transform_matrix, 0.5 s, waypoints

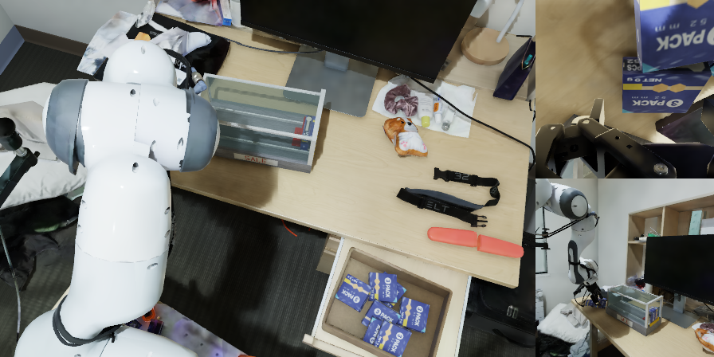R 541 301 40, 43 -14 -89, 57 81 15, 88. Camera 49 -212 1122, 39 17 -90, 40 -92 0
matrix: -0.697 0.571 0.434 0.541 0.572 0.808 -0.144 0.301 -0.433 0.148 -0.889 0.040; gripper: 0.088

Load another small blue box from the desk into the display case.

matrix: -0.696 0.568 0.439 0.547 0.571 0.809 -0.143 0.309 -0.436 0.151 -0.887 0.031
